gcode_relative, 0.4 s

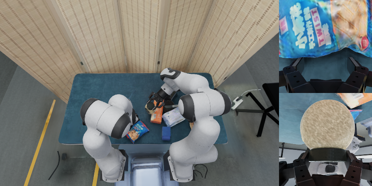R 363 -39 178, -53 68 -50, -79 -62 0, 56. L 264 118 24, -17 -8 -98, -59 81 3, 73. Camera -122 25 1242, 49 2 -87, 0 -100 -2

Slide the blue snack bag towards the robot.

T1 G91 G1 X0.0 Y0.0 Z0.0 A0.0 B0.0 C0.0 S38.6
T2 G91 G1 X-22.9 Y-11.1 Z0.4 A-6.8 B8.8 C5.1 S73.0
